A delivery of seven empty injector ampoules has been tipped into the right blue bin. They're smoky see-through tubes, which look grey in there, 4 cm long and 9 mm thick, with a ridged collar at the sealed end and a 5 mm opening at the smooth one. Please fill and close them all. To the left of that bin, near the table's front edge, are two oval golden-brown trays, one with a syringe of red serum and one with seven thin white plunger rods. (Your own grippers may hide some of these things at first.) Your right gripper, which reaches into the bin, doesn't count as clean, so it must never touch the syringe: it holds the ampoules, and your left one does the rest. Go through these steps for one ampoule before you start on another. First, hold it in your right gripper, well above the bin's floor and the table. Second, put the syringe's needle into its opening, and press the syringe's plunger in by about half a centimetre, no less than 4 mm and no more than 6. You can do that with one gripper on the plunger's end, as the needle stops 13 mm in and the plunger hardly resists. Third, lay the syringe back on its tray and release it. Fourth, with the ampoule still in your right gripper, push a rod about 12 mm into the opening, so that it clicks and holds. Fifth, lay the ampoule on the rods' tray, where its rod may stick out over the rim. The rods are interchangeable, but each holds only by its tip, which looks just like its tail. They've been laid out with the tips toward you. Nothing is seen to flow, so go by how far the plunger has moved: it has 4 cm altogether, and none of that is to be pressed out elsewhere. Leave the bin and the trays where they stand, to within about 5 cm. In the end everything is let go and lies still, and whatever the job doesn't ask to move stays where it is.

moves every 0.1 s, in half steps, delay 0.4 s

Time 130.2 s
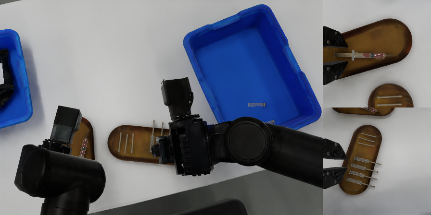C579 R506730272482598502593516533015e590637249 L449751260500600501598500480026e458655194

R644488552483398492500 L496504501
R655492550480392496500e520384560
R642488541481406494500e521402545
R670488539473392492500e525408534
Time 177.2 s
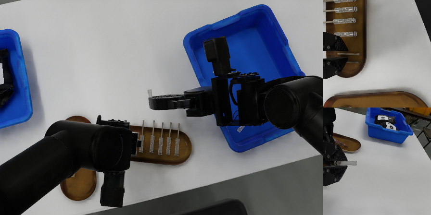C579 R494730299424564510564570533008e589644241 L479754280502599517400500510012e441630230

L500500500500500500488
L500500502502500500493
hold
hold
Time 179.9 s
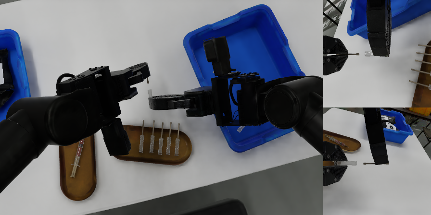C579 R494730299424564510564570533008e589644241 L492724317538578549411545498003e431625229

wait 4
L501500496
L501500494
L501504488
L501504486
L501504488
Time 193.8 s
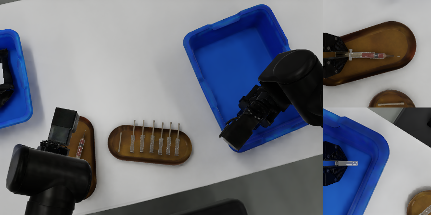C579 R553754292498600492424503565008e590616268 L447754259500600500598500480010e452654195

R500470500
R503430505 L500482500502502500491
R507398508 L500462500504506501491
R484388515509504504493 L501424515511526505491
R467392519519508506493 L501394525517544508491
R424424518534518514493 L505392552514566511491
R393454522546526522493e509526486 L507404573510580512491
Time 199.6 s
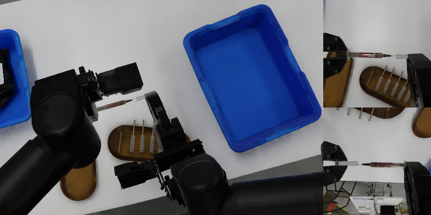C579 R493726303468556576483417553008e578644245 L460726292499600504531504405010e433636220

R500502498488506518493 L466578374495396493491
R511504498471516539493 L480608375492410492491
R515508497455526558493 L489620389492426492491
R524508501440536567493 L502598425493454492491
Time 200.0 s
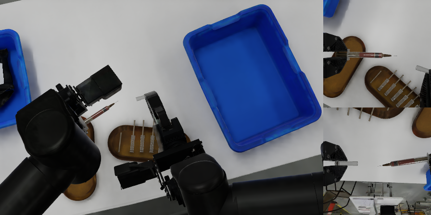C579 R492726302467557575485418555008e580644244 L451728280497600505571505430010e435643210

R527512498431538571493 L510572453495478493491
R527512498428540568493 L508540483498494498491
R533518499423542563493 L502524490
R527518498420542558493 L501512494
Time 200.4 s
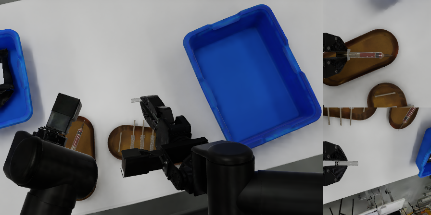C579 R491727299454563562523441577008e589644240 L446747262499600501597501475010e448653197

R525516499416542555493e497516465 L499508496
R519514498420538548493e485516476 L498504498
R515514497424534541493 L501504496
R512510501445524525493 L500502498498498500517
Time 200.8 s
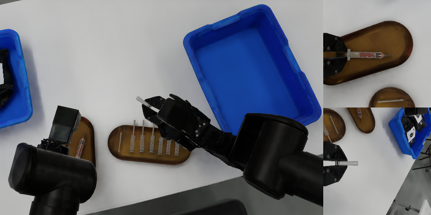C579 R493728297436566539559510580008e597645233 L447753260500600501597500477010e453654195

R508506508466516515493 L498502498498498500517
R500498508486506507493 L498500500500500500515e490498500
R504502509 L498500498500500500507e488500497
R501498506 L492500498
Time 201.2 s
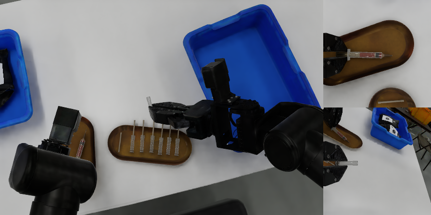C579 R495731295424561521563563545008e595647230 L447754260500600500597500477011e453654195

R501500504
hold
hold
hold
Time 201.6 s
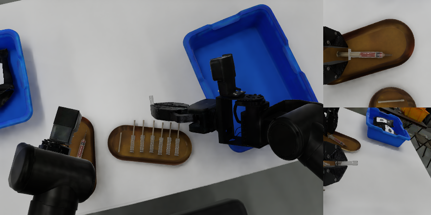C579 R495730295422560520562567540008e594647231 L447753260500600500597500477026e452654195

hold
hold
L500482500
L500464500
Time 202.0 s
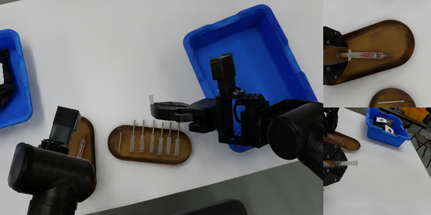C579 R495730295422560520562567540008e593647231 L447754260500600500597500478026e452654195

L503460505502512500500
L505466505502526500500
L513482513503556503500
L518494520505580503500
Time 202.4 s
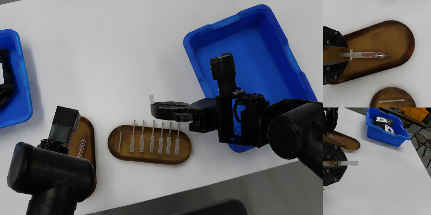C579 R495730296422560520562567540008e593647231 L447750260500600500598500478026e450654195

L522498521505598505500
L519498525507606508500
L518496529508608508494
L518496529508606508494
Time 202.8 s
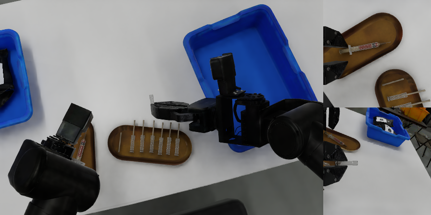C579 R495730296423560520562567540008e593647231 L451746262501600502587500451026e442652194

L518496531508606510493
L518498531508606512500
L519496533507604514495
L519496535507604514500
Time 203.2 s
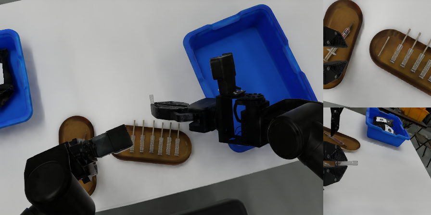C579 R495730296423560520562567540008e593647231 L459746267502600506530505405024e428645198

L522496538509604514500
L528494541509604514500
L532492540509604514495
L532492542511604515495
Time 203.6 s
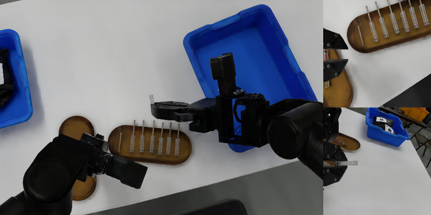C579 R495730296423560520562567540008e593647231 L466747271502600510446509416017e423636209

L525498536509584514495
L522502529505566513500
L516514520505538507500
L510522512503516503500
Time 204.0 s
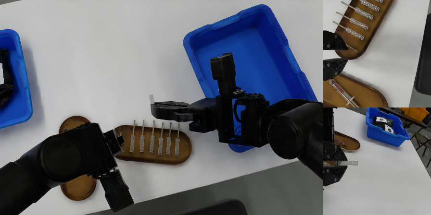C579 R495730296423560520562567540008e593647231 L472747277502599515403506477014e427630222

L502518502
L505508497
L504502499
hold
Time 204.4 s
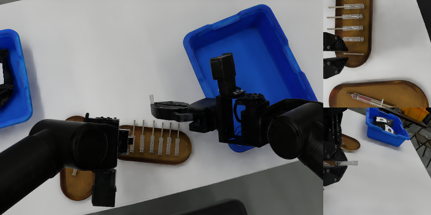C579 R495730296423560520562567540008e593647231 L475749281502598517400501507012e434626229

hold
L502502498
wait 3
L500502498
L502504498
L502510500
L502514500
L500514500
L500514500
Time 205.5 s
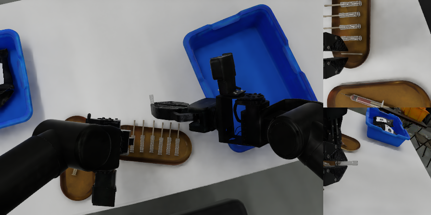C579 R495730296423560520562567540008e593647231 L475751281502598517400500508012e436628230

L500512502
L502508500
hold
hold
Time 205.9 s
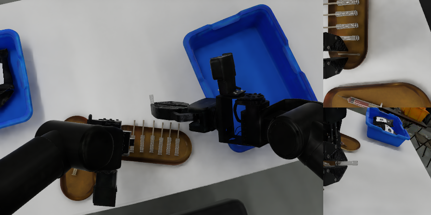C579 R495730296423560520562567540008e593647231 L475753281502598517400500509012e438629230

L500500502500500500488
L500500502500500500488
L500500502500500500493
hold
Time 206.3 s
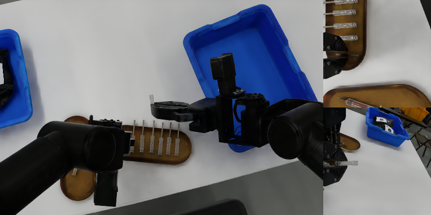C579 R495730296423560520562567540008e593647231 L475754281502598517400500509012e439629230

hold
hold
L500486500
L500474500
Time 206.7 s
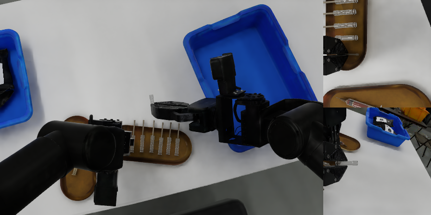C579 R495730296423560520562567540008e593647231 L475754281502598517400500508003e439629230

L495440515503498497498
L489412530505496495498
L496390575518492485498
L507384608528490475498
L541400630534486465498
L572418637538486459498
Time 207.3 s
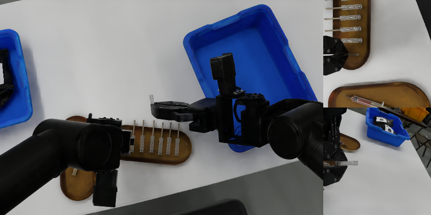C579 R495730296423560520562567540008e593647231 L475747281503598518400501508003e434626230

L577454599535488461498
L566482562531488462498
L536506514518492473498
L514512493510494484498
